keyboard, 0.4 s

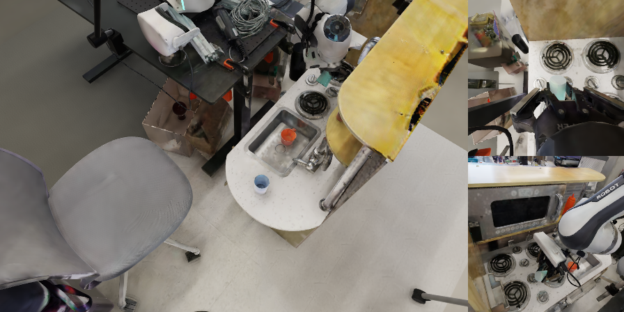R 351 844 774, 25 89 38, 77 5 -63, 43. Camera 934, 0 89 45, 100 0 0

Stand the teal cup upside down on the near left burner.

> d23 r3 w22 i10 e5 l11 x40
